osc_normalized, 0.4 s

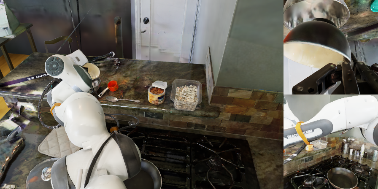R 825 482 312, 82 20 -54, -14 98 15, 6. Camera -46 -3 882, 78 14 -61, 18 -98 0

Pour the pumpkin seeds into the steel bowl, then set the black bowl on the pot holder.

[-0.004, 0.019, -0.009, 0.011, -0.005, -0.003, 0.99]
